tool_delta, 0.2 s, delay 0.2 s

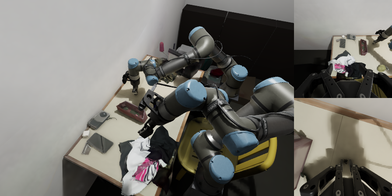R -93 1030 931, 0 100 0, 15 0 99, 24. L -11 609 371, -46 86 21, 42 0 91, 87. Camera 1050, 0 76 65, 100 0 0

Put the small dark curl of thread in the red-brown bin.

R500500505500500500499 L500500500500500500501
